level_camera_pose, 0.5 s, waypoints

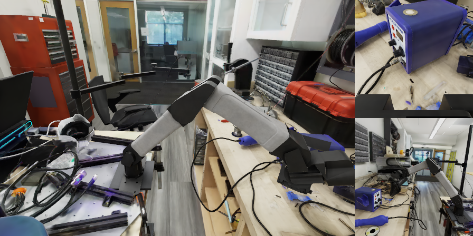R 371 413 394, 55 52 65, 78 -4 -62, 22. Camera 467, 1 44 90, 100 -3 0
R593603349555552565578496438022

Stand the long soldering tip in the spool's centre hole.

R597608355551552569582496443022
